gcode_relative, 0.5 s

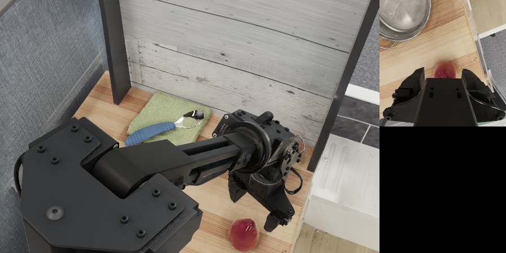R 275 -85 61, 0 2 -100, -38 -92 -1, 49. Camera -20 -119 625, 55 24 -80, 40 -92 0

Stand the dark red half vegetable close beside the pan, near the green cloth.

G91 G1 X-15.2 Y3.4 Z-0.9 A-0.4 B0.6 C2.0 S50.6
